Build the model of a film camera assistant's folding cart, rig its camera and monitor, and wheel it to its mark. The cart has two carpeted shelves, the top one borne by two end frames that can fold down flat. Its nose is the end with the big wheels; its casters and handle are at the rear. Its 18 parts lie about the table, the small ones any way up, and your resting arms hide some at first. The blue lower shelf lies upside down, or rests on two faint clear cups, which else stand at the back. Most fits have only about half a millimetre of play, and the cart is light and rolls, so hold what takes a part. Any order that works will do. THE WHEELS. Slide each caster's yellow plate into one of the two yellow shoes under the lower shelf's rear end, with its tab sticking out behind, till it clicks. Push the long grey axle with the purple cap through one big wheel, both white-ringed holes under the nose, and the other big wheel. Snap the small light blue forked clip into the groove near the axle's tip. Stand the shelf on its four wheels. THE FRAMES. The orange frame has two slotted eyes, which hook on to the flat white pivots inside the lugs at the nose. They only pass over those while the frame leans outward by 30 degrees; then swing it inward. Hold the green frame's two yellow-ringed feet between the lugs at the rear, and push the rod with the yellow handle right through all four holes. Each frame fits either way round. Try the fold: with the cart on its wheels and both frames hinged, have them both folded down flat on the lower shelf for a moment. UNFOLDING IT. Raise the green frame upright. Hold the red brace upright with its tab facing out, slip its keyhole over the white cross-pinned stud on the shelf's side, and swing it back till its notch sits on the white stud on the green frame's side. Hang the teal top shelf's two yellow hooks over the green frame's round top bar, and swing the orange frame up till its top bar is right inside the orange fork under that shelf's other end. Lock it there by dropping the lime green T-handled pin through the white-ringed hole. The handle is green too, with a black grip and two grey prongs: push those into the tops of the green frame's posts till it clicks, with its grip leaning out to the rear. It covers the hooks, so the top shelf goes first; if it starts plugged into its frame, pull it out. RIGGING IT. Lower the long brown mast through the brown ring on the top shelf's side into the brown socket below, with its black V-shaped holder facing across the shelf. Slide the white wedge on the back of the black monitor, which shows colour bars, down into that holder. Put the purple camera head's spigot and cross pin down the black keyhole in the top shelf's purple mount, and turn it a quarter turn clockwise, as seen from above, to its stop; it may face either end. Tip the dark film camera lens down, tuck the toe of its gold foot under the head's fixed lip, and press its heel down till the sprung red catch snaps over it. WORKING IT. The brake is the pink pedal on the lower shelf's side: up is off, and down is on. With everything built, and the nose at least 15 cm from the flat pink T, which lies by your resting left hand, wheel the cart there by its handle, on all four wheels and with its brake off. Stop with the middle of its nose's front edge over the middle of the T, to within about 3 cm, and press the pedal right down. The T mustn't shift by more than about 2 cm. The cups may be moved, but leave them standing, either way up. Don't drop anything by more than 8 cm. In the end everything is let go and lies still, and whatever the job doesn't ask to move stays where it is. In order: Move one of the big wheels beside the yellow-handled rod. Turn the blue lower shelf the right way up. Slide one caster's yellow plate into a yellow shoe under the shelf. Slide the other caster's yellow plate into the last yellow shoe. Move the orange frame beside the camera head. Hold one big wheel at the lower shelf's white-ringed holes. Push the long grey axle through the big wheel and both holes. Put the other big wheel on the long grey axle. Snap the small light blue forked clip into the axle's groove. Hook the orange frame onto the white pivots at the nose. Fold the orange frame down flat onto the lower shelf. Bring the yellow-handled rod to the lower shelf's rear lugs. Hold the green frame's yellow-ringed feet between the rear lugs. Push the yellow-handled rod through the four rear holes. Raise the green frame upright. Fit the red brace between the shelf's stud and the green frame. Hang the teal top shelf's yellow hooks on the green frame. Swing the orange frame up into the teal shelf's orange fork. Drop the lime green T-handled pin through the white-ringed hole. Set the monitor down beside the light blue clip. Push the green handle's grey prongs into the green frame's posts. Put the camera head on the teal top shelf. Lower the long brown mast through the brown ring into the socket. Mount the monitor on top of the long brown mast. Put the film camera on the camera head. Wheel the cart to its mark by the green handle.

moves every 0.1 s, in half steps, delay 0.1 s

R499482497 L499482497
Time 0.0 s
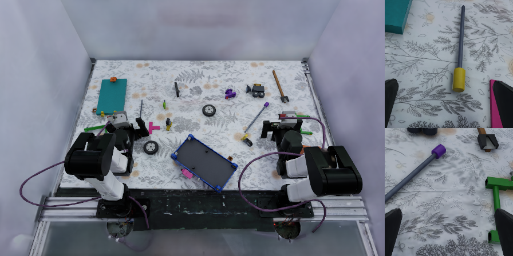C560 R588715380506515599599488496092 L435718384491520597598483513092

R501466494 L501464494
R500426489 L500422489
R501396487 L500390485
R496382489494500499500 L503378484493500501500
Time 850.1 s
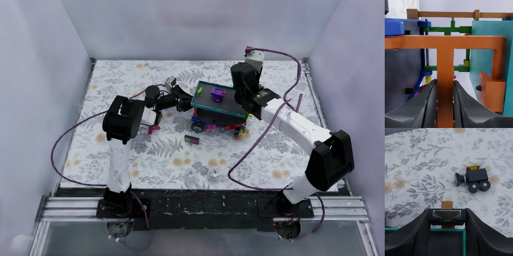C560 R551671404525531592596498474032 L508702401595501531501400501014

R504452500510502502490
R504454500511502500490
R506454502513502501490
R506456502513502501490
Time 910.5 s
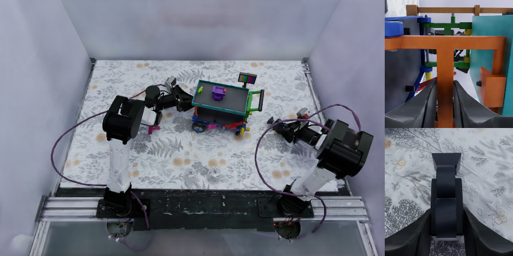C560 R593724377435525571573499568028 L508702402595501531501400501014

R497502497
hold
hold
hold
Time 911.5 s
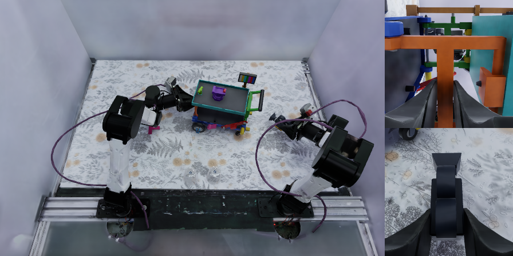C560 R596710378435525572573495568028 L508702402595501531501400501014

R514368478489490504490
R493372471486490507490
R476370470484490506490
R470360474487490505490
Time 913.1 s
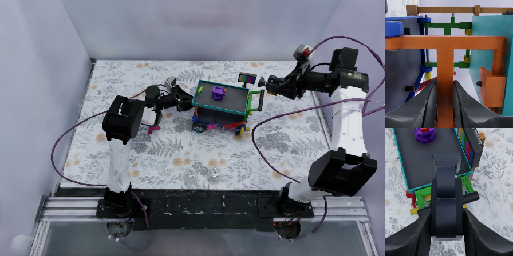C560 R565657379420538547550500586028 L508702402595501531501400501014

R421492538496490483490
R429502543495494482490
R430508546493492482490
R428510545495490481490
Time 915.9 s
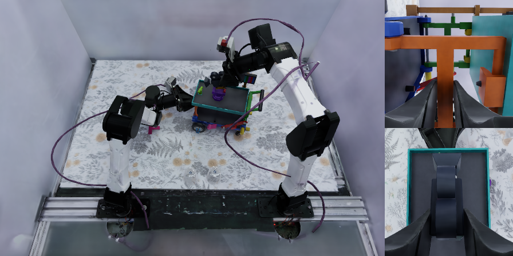C560 R523666392420556521526500597028 L508702402595501531501400501014

R502504501
hold
hold
hold
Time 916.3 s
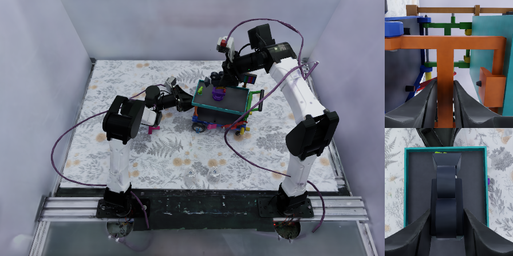C560 R524667393421557521526501596028 L508702402595501531501400501014

hold
R500502496
R499508493
R499506493
R499496493
R500488491
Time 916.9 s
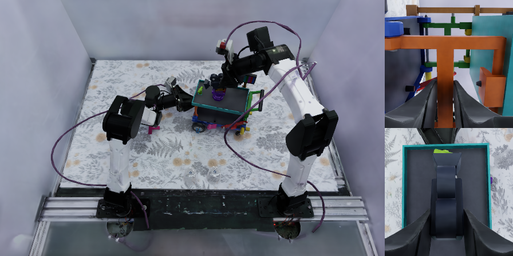C560 R523670393421557521527502596028 L508702402595501531501400501014

R500488491
R500488489
R500488489
R500488489
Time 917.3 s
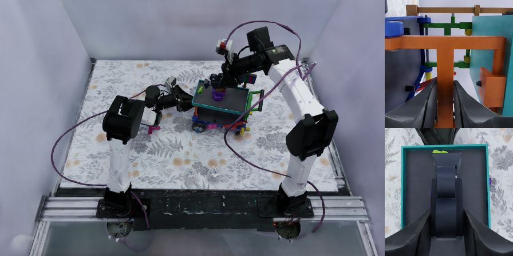C560 R523670393421557521527501596028 L508702402595501531501400501014

R501488492
R501490492
R502492494
R502496496
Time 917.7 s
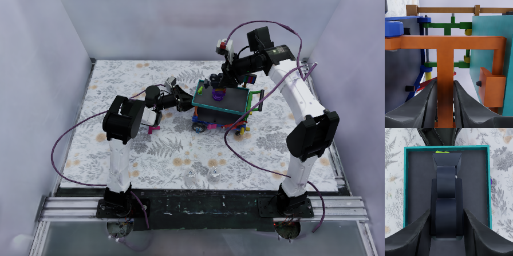C560 R523668392420556522526500596028 L508702402595501531501400501014

hold
hold
hold
hold
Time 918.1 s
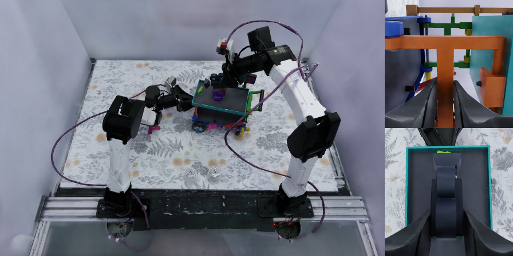C560 R523668392420557521526500596028 L508702402595501531501400501014

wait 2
R499508502
R501512503502498501490
R500518500
R501518503
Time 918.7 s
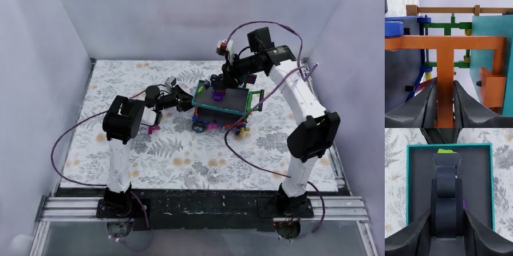C560 R523670391420557520526502596028 L508702402595501531501400501014

R498512506507498503490
R492514508507498503490
R491514507505498504490
R490514509504498506490
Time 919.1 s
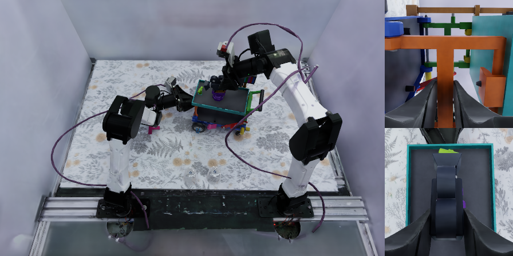C560 R523670391420555522526499597028 L508702402595501531501400501014

R492514508501498507490
R495514507501500507490
R497508503500500509490
R498508504500500509490
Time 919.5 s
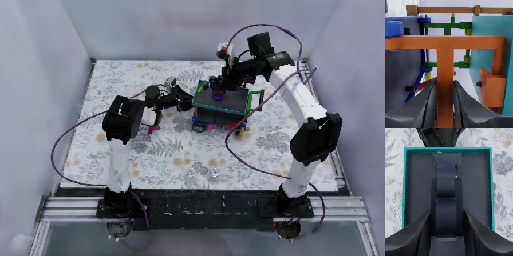C560 R522671392418553523526498597028 L508702402595501531501400501014

R498506504500498509490
R500508504498498510490
R501508503498498510490
R501508503500498511490
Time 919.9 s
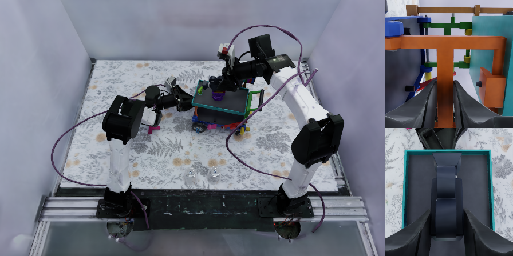C560 R522671392417550523526498597028 L508702402595501531501400501014

R501506503500498511490
R501506503500500511490
R501508503500498511490
R501508503500498511490
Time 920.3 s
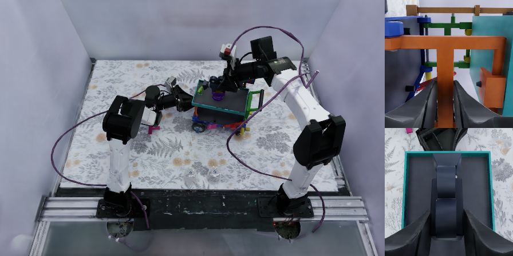C560 R522671392415547524526497596028 L508702402595501531501400501014

R500508504500498511490
R500508504499498513490
R501508503499498513490
R501508503500498511490
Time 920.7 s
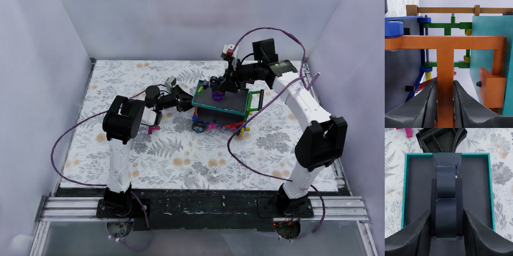C560 R523671392413544525526497596028 L508702402595501531501400501014

R501508503500498511490
R501508503500498511490
R501508503500498511490
R501508503500498511490
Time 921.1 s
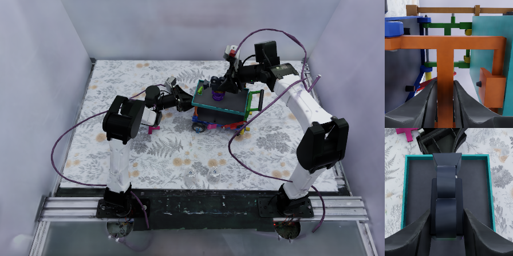C560 R523671391412540525527497596028 L508702402595501531501400501014

R500508504500498511490
R501510503500496511490
R501510503500496511490
R501510503500496511490
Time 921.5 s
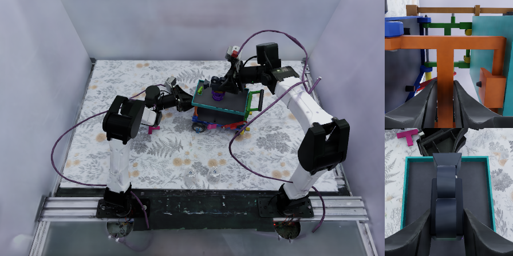C560 R523671391411537525526497596028 L508702402595501531501400501014

R501510503500498511490
R501510503500498511490
R501510503500498511490
R501510503500498511490
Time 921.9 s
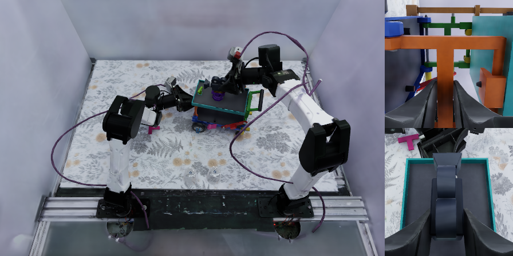C560 R524671391409533526527498596028 L508702402595501531501400501014

R501512503500498509490
R502512501500498509490
R502512501500498509490
R502514501500498511490
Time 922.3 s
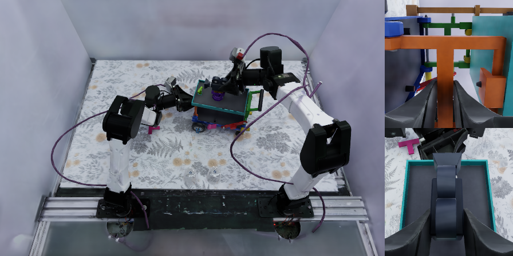C560 R524671391408529526527497596028 L508702402595501531501400501014

R504514502498498510490
R504514502498498510490
R501514503499496508490
R502516501499496508490
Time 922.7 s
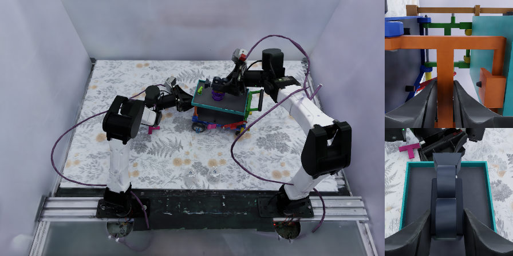C560 R524671391407525526527498596028 L508702402595501531501400501014

R502516501500498509490
R502518501500498509490
R501518503499498506490
R501518503
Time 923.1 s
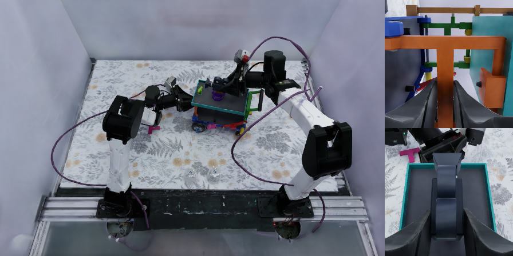C560 R525671391406522527527498596028 L508702402595501531501400501014

R499518502
R499518502
R499518502
R499516502
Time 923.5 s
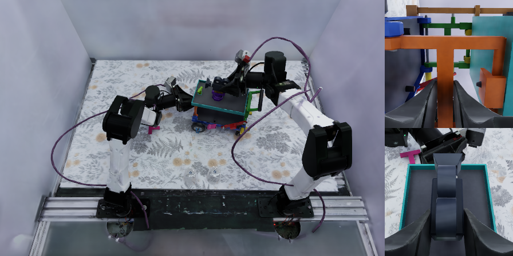C560 R525671391406520526526497596028 L508702402595501531501400501014

R499516502
R499516502
R499516502
R499516502
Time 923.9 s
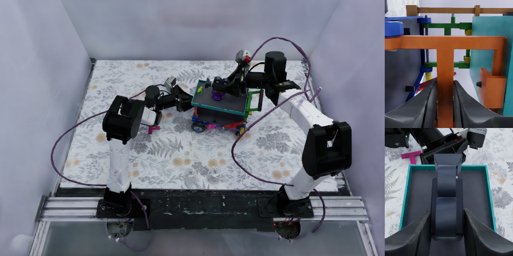C560 R525671391405519525525497597028 L507702402595501531501400501014

R501516503
R501516503
R501516503494502498490
R501516503495502496490
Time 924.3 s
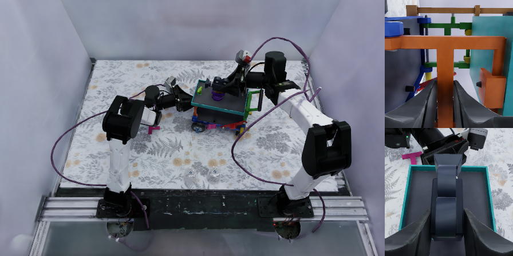C560 R524671391405519525525497597028 L507702402595501531501400501014

R501516503495504496490
R502510501495502496490
R502504501
R502500501496502498490
R502494501
R500488500498500499490
R501484498
R501484498
R501484498
R501484498
R501484498
R501484498
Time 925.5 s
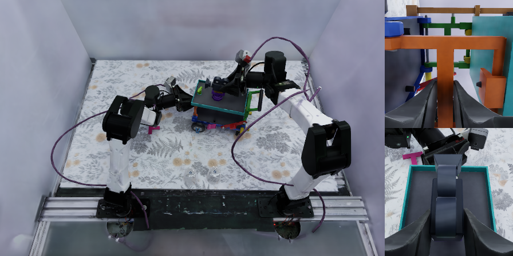C560 R524671391405519524524498597028 L507702402595501531501400501014

R501484498
R500484500
R500484500
R499486502
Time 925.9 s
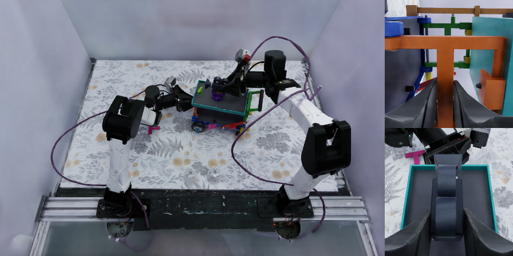C560 R525671391405520524524500597028 L507702402595501531501400501014

R499486502506500502490
R499486502506500502490
R499486502506500502490
R501486503506500501490
R499486502506500501490
R499486502506500502490
R499488502
R499488502
R499488502
R499488502
R499490502
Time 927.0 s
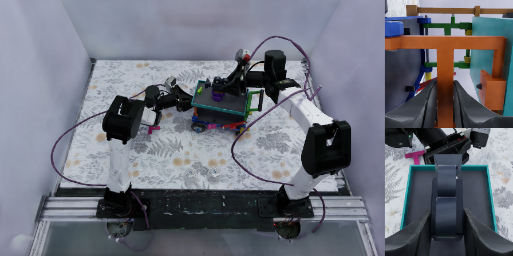C560 R524671391405520524524500597028 L507702402595501531501400501014

R500490500
R500492500
R502492501
R500492500
R500492500
R500492500
R500492500
R500494500
R500494500
R500494500
R500494500
R500494500
R500494500
R500494500
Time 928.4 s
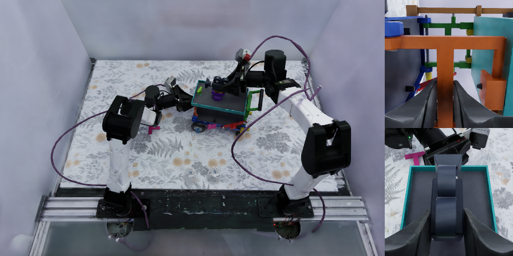C560 R524671391405520524524500597028 L507702402595501531501400501014

R500494500
R500496500504502500490
R500500500
R500502500504506500490
R500504500503508499490
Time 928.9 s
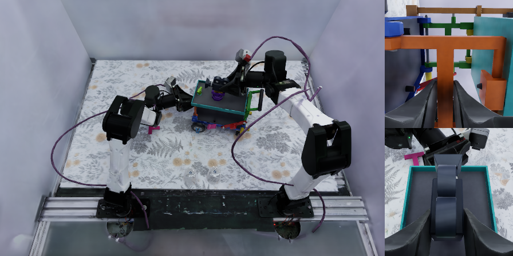C560 R524671391405519524525498597028 L507702402595501531501400501014

R499508502501510498490
R501508503501510498490
R500508504498508499490
R500508504498506499490
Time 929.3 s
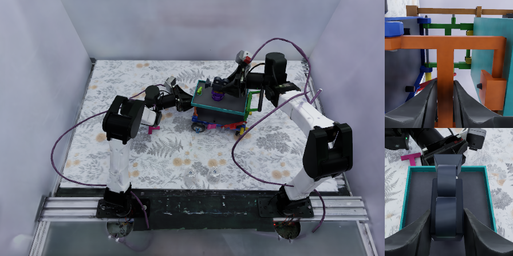C560 R524671390406518527527497596028 L507702402595501531501400501014

R500508504
R500508504
R500508504
R500508504
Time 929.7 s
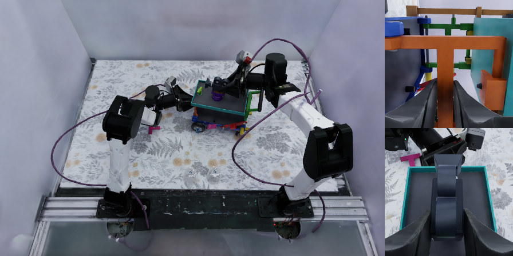C560 R524671391406518528528497596028 L507702402595501531501400501014

R500508504
R498508504
R499508502
R499508502
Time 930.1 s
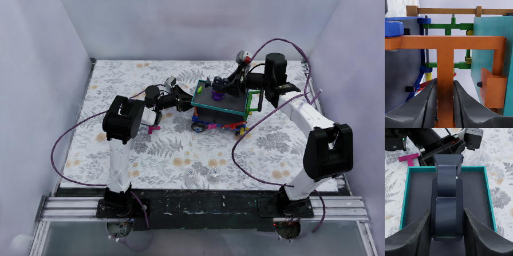C560 R525671391406518529529497596028 L507702402595501531501400501014

R500508500
R500508500
R500508500
R500508500
R500506500
R500506500
R500504500
R501500498
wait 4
R500500500500500500516
R500500500500500500516
R500500500500500500515
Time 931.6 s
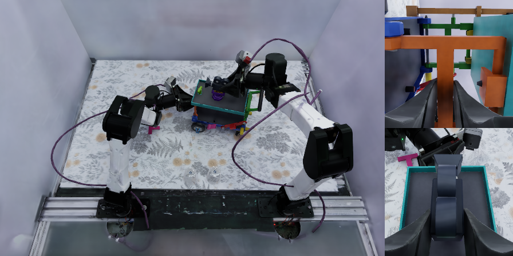C560 R524669391406517530529494595041 L507702402595501531501400501014

R502510496494498498500
R503524499488500497500
R503528499486500496500
R503526499488500497500
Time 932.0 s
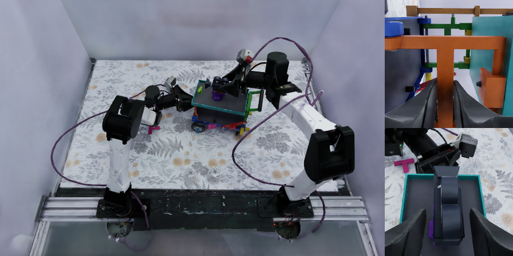C560 R524668391406516530529492595042 L507702402595501531501400501014

R502514501488500497500
R501502503492500499500
R501482503
R501468503
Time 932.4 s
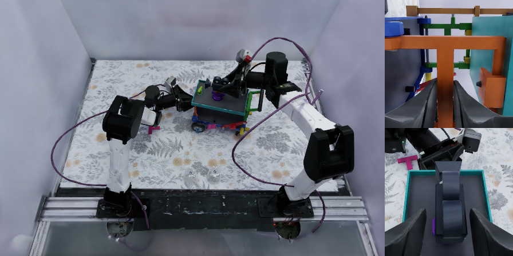C560 R524668391406518530529496596042 L507702402595501531501400501014

R500462500
R500462500
R501480498
R502492496
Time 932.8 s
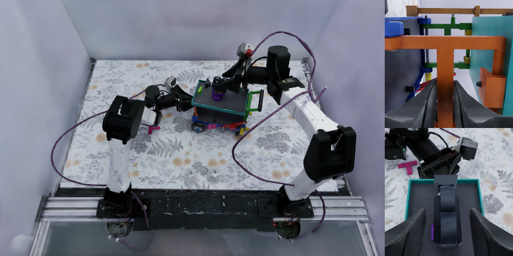C560 R524662391406518530529494595042 L507702402595501531501400501014

hold
hold
hold
hold
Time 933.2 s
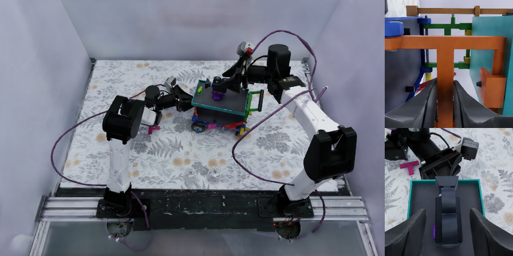C560 R524662391406518530529496596042 L507702402595501531501400501014

hold
R507480499500500500489
R511462496500500500489
R525444493496512498492
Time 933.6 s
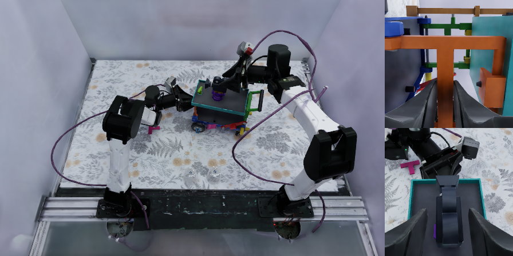C560 R524661391406519529529497596032 L507702402595501531501400501014

R536438487494524498500
R546456485490540498500
R553464484488552497500
R551478487486558498500
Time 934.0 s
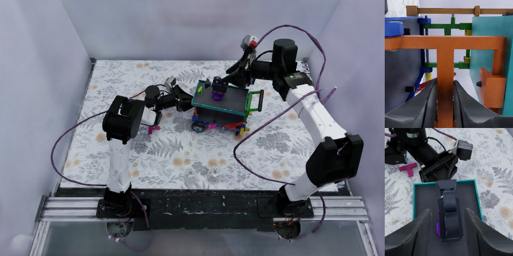C560 R528651389411520540540496592032 L507702402595501531501400501014

R552502492480562496500
R550524500476564496500
R546534500473562497500
R546534498475564498500
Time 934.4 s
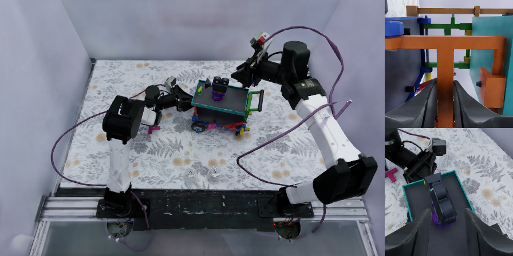C560 R534648387425524561563499578032 L507702402595501531501400501014

R549528497477564499500
R552522496479566498500
R553522494481566498500
R556522496482568497500
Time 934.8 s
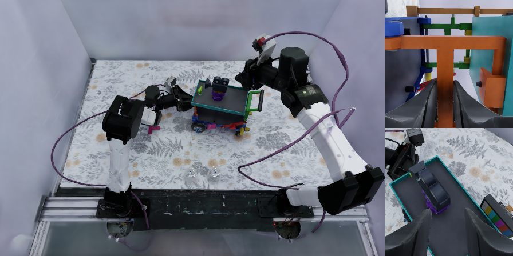C560 R539649386443531576581503559032 L507702402595501531501400501014

R556518496482568497500
R559514495484568497500
R561504496486568498500
R561496494489570500500
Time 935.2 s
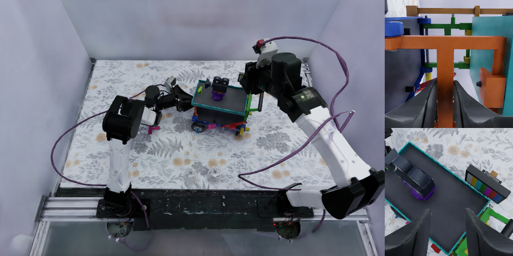C560 R545653384467541585594504535032 L507702402595501531501400501014

R561496494490570498500
R561508494490570498500
R561520494488570497500
R565542491487570494500
